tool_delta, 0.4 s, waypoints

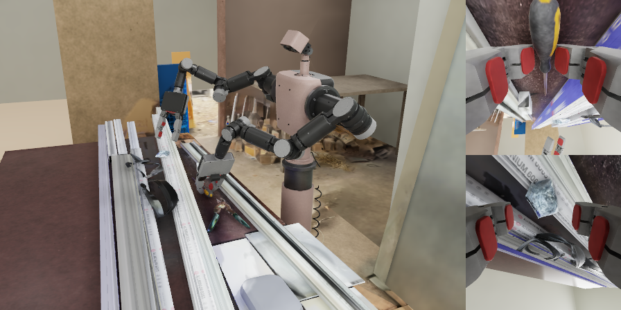R -374 722 2252, -22 88 -41, 88 0 -48, 94. L -129 849 1837, -26 83 50, -93 -7 -37, 26. Camera 866, 0 34 94, 100 0 0

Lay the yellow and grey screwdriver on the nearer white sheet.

R501502502499500500501 L495502491500501501499
